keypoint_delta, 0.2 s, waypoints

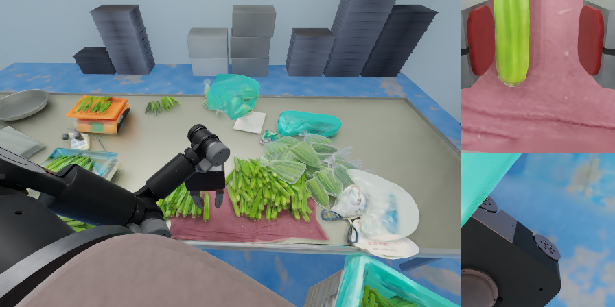R 559 796 -238, 0 100 0, 13 0 -99, 106. L -98 800 418, -1 100 0, 100 1 3, 54. Base. Head 30 48. Camera 862, -1 74 67, 100 1 0

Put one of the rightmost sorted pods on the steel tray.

R500500500501500495499500504 L500500500495500500504500500 B500500500 E500500
